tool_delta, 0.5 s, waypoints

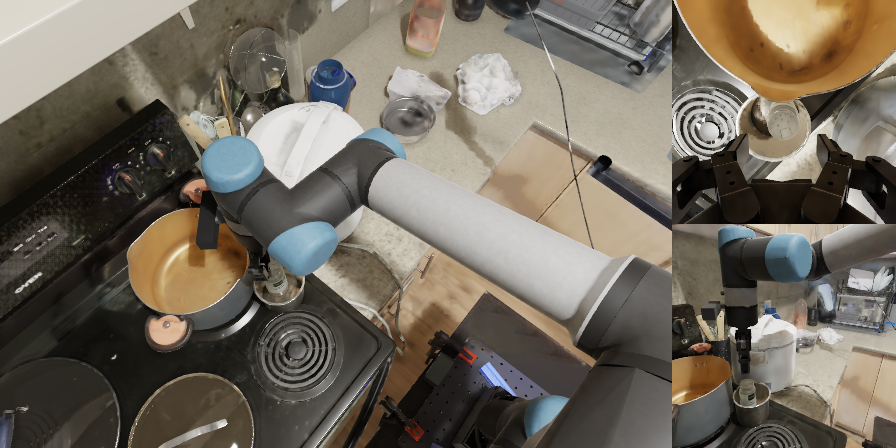R -130 711 311, 0 100 0, -4 0 100, 61. Camera 874, 0 88 47, 100 0 0

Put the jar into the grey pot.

R501498570500500500501
